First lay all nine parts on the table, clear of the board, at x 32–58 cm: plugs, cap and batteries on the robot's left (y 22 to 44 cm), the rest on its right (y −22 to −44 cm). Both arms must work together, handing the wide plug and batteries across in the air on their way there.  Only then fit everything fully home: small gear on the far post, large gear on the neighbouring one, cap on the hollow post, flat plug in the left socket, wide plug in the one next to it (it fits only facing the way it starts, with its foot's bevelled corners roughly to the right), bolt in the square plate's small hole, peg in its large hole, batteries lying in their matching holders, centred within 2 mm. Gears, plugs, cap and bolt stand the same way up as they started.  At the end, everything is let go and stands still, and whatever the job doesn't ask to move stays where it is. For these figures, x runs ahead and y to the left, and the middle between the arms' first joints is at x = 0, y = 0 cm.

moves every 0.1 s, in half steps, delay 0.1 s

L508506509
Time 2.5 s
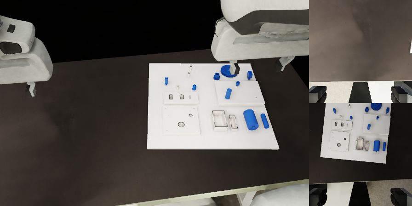C548 R554601364501600502600499510078e564518248 L428605349500600499599501512079e440517238

L515510517
L540526540
L555534557500502500500
L573546575
L576550583500502500500
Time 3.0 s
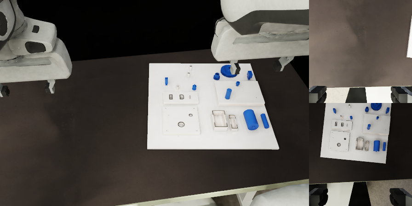C548 R554601364501600502600499510077e564518249 L438612360499600499599501510079e440514251

R503508509 L578550586500504500460
R505516518 L580550584501504498460
R511538543 L578548584501502498463
R518552562500502500500 L578550584500502500484
R525570581498504499500 L578550584499502502505
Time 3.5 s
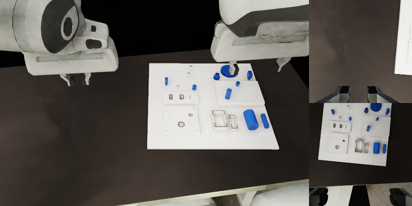C548 R555607371501600502600499509077e563515260 L459625381500600500600500507023e441513282

R526576590498504499500 L578550586500502500500
R525578594500504500460 L578550586
R525576594500504500460 L576550585500502500500
R524576589500502500464 L578550584499504502500
R523576593499502502486 L578550584
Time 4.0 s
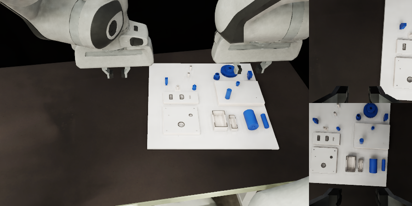C548 R562628394501600501600499505021e562513294 L480639402500600500600500504024e445523309

R525578594499504502507 L576548585499502502500
R525578592 L575550587500504500500
R525578592500502500500 L578550586
R522576591500504500500 L578552586499502502500
R522572583 L568550576
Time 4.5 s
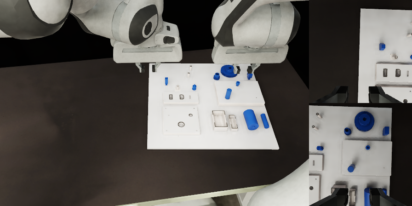C548 R568648417500600501600500502026e562523324 L500652423501600500600499501024e453542329

R519568573497502501500 L562548570499502502500
R513556552 L541546551
R509548538499502502500 L530544539
R503532518 L513534519
R501522509 L505522510500502500500
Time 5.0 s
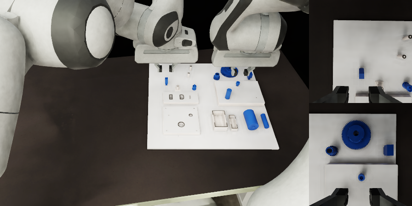C548 R571662429500600500600500500026e563535339 L511664435500600500600500500024e460559339

R501510504 L499508502
R499504504
hold
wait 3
R504514501 L501514503500498500500
R506526502 L501526503500496500500
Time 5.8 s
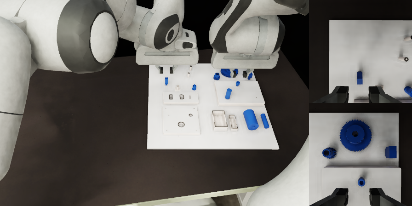C548 R571664429500600500600500500026e563538342 L511665435500600500600500500024e461562340

R505540504 L502540501
R503546503 L502544501502496501500
R499534504 L501532503
R499522502 L499522502
R499506502 L499508502
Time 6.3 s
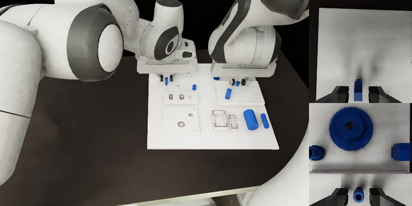C548 R572673430500600500600500500026e564542346 L511675435500600500600500502024e462567342

R499504502
R501502503500500500491 L500500500500500500491
R502500501500500500491 L500500500500500500491
R500498500500500500478 L500500500500500500482
R500498500500500500486 L500500500500500500489
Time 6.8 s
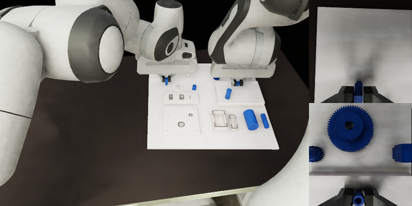C548 R572674430500600500600500500012e564543346 L511675435500600500600500502009e462567342

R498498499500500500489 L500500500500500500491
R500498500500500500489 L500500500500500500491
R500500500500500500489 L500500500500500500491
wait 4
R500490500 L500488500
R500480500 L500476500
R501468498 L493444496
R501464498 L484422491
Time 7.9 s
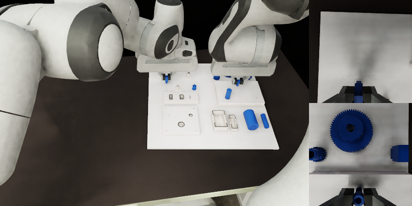C548 R572670430499600500600501500009e564540344 L511670435500600501600500502009e460563340

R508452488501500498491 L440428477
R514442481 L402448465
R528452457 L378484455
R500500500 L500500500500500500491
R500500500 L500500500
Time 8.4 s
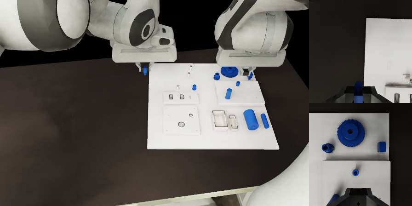C548 R576659425500600500600500500000e564533337 L491659430500600501600500503009e453548335

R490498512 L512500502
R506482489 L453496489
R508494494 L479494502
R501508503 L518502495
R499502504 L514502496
